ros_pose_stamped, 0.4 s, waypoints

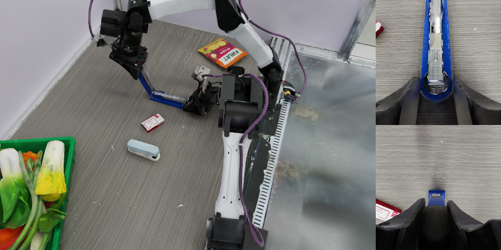R 440 -129 104, 29 1 -96, 3 -100 0, 26. L 252 -131 18, 95 2 -30, 2 -100 -1, 37. Camera 4 561 868, 20 -57 -80, -94 -34 0
right_pose: {position: {x: 0.4397, y: -0.1286, z: 0.1041}, orientation: {x: -0.989, y: -0.013, z: -0.146, w: 0.001}}
right_gripper: {position: 0.0263}
left_pose: {position: {x: 0.2520, y: -0.1309, z: 0.0182}, orientation: {x: -0.807, y: -0.003, z: -0.591, w: 0.010}}
left_gripper: {position: 0.0371}

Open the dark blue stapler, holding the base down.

right_pose: {position: {x: 0.4380, y: -0.1293, z: 0.1033}, orientation: {x: -0.990, y: -0.011, z: -0.142, w: -0.002}}
right_gripper: {position: 0.0220}
left_pose: {position: {x: 0.2503, y: -0.1315, z: 0.0172}, orientation: {x: -0.808, y: 0.002, z: -0.589, w: 0.009}}
left_gripper: {position: 0.0329}
